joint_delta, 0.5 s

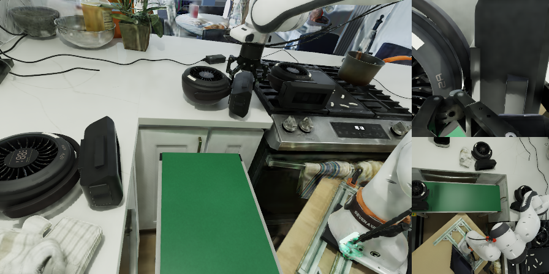R joints 1 2 -9 -119 2 121 -129, 548 -69 117, -1 0 -100, -87 -50 0, 77. Camera 180 637 486, 44 -64 -63, -74 -66 15

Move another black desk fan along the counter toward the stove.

R500513500489502525498460
